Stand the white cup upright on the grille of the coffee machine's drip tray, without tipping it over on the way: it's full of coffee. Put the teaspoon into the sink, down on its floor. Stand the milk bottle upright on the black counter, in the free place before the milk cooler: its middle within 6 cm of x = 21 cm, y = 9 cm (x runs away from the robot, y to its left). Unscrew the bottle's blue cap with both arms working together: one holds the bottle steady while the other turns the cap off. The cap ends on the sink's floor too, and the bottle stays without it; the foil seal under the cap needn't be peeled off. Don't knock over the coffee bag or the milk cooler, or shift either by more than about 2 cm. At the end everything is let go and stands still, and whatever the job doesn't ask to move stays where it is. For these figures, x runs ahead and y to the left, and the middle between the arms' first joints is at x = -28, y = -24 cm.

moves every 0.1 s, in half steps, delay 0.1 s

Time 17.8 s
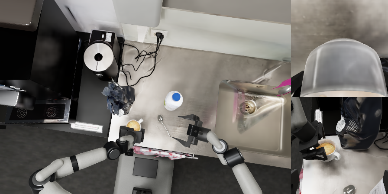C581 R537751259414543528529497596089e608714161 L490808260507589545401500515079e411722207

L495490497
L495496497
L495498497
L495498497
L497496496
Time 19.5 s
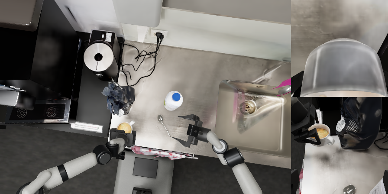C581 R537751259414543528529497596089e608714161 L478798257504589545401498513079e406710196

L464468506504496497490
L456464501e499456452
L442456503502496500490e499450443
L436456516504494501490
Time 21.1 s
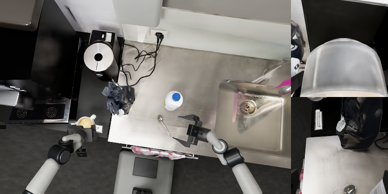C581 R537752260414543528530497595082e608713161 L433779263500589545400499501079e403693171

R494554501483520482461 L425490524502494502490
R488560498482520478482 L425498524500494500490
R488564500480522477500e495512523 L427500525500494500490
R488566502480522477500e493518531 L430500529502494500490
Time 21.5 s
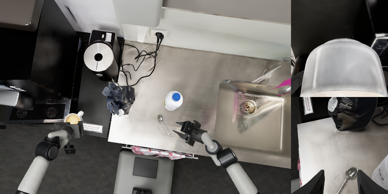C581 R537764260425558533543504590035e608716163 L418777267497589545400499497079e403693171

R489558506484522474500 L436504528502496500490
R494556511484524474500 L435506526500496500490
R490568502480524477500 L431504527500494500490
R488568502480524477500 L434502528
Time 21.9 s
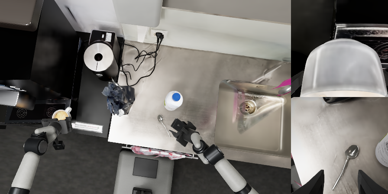C581 R537778260444575535559506581035e606722171 L404777272495589546400498492079e403695175

R486564502480522477500 L437504526500496498490
R486558500481520479500e471538561 L445508523
R488536500488512488500e478518540 L468508517500498500490
R492526503490512487500 L480510513
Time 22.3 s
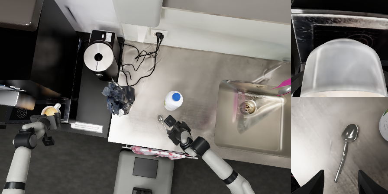C581 R535791260462587531571507570035e601731182 L392778276494589545401498489079e403697179

R499528504487516484500 L480510513
R491534497485514484500 L478510512
R489526496488512486500 L483512509502498498490
R496518501490512487500e463396538 L489510510
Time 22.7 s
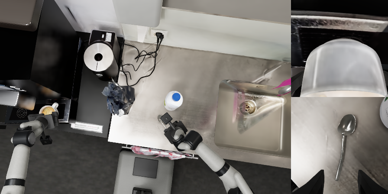C581 R534798259474593526579505561035e596733190 L388781276493589544401498489079e403698182

R506500513496510486500 L494508513
R506486525500510488500 L494506513
R496494511499506492500e461436522 L494502511
R497500505497504492500e461448520 L493502509
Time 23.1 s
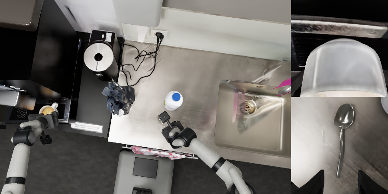C581 R535801259483596522584502555035e589716196 L388783277494590544401499488079e402699183

R497504507495508491500 L494504511
R497504505493508491500 L492506511
R493500505 L493504509
R497496505 L497502507
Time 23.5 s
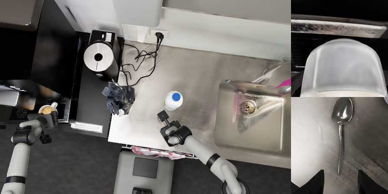C581 R535803259489598518586500551035e581709200 L387783278494589545401499488079e402700184

Re496490499 L497500507
L497500507
L497500507
L497500507
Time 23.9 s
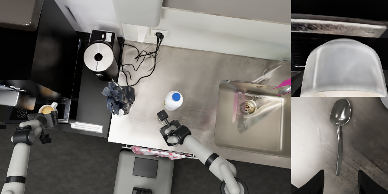C581 R535803259491598518586499551035e580707201 L387783278494589545401499488079e402700184

hold
hold
hold
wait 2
R497512505 L500500500500500500514
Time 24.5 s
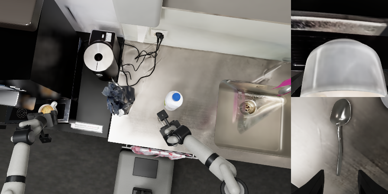C581 R535803259491598518586499551035e580708201 L386784279494589546401499489079e402700184

R495526507 L500500500500500500513
R491544507 L500500500500500500511
R490558504e471512523
R490558504e463506524 L502488490
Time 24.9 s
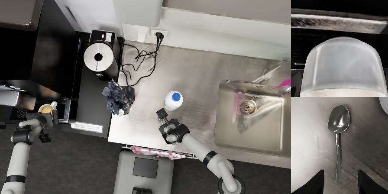C581 R534808262491598519587499550035e578710203 L386783279494588546401499489090e402700184

R489546508 L503472481
R484530517 L502452473
R490536504 L499442466
R494538499e476506514 L499450466
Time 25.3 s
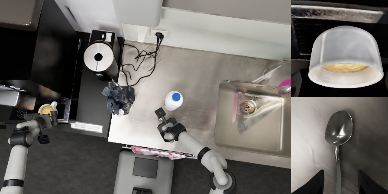C581 R533816264491598519587499550035e572712207 L387776277494588547401499489090e403697181

R494536499e472500514 L499460470
R492522501 L501482480
R489512510 L502496488
R496510501500498502464 L503504491
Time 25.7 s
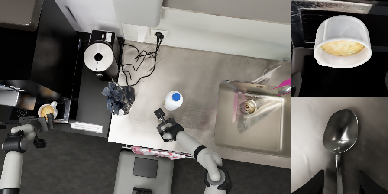C581 R532822264491598518586498550035e569714209 L387769274494587548401499489090e403694175

R499508496500500502464e492496501 L503506491
R499506496500500500479e494496501 L500506490
R501502496 L500506490
R501502496 L499504492
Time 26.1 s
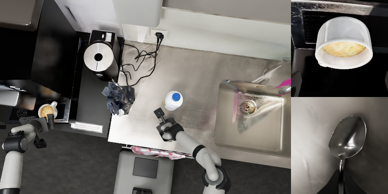C581 R532823265490598519586499550005e568714210 L387769273494588547401500489090e403694175

R501502496 L499502496
R502488498
R502474498
R502448502
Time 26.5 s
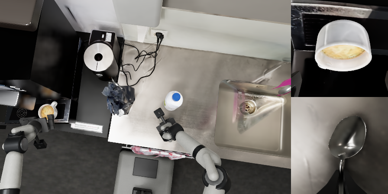C581 R532822264490598518586499551005e567712209 L387770273494588547401499489090e403694175

R503426508e489436483
R505442509e484444486
R504442510
R494436503
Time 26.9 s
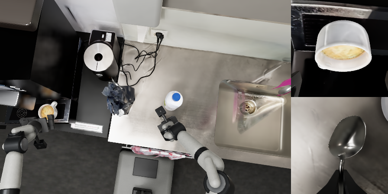C581 R533811265491598519587498550005e566703207 L387770273494588547401499489090e403694175

R498428500
R505422509e488442474
R505422505e486444472
R503422506
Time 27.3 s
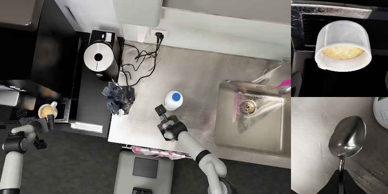C581 R532798266491598519587499550005e565695203 L387770273494588547401499489090e403694175

R499426504
R503434504
R502444502
R500456500
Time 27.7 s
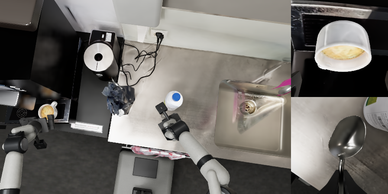C581 R533785266491598519586498550005e564687198 L387770273494588547401499489090e403694175

R500470500
R500476500
R500478500
R500476502
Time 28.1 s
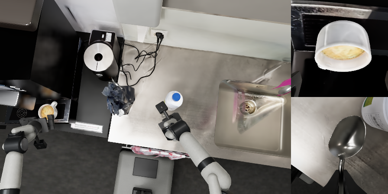C581 R532779266491598519586498551005e563685196 L387770273494588547401499489090e403694175

R500478502
R502480500
R502480500
R502480502
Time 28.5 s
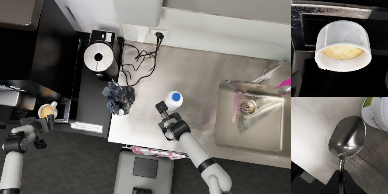C581 R532776266491598518586498551005e563683195 L387770273494588547401499489090e403694175

R500484502
R502490502
R502494502
R502494502
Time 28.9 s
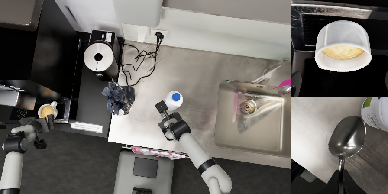C581 R532774266491598518586499551005e563683195 L387770273494588547401499489090e403694175

R502494502
R502494502
R502496502
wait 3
R500498502e506502499
R507496505499500506496e520510501
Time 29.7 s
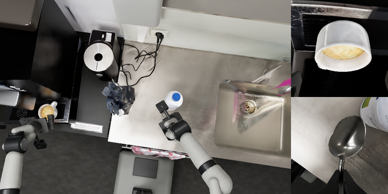C581 R532774266490598519586499551005e563683194 L387770273494588547401499489090e403694175

R521496515500502510496e540522500
R545502517498506512496e559536499
R572502523500512514496e572546495
R605504524500518514496e583554485
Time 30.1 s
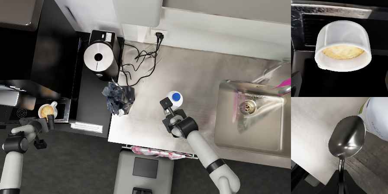C581 R536770271483596520587505549005e571687194 L387770273494588547401499489090e403694175

R641510519500524510496e587560476
R673520508499530504496e584562469
R703530491496536499496e579560459
R722536468493540493496e572556452
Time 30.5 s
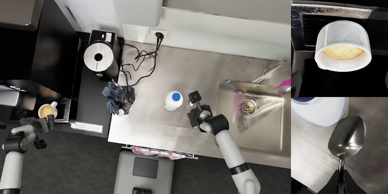C581 R565769276482595526594509534005e587697189 L387770273494588547401499489090e403694175

R726536445492542487496e563548448
R719534426489540483496e552540445
R697528415487536482496e541530451
R657522417487530484496e528522459
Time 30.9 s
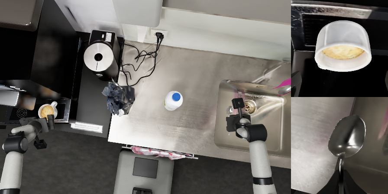C581 R610772266498597526600500506005e599705179 L387770273494588547401499489090e403694175

R615516430490522487496e519514469
R566510455493512491496e511508482
R523508480495504497496e503506495
R498508498
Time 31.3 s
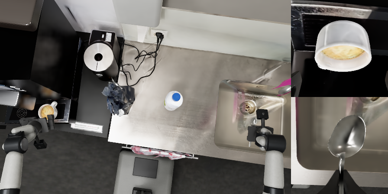C581 R631773254509597520599492491005e602708173 L387770273494588547401499489090e403694175

R494508501
R496506501
R496506501
R496506501
R498504500
hold
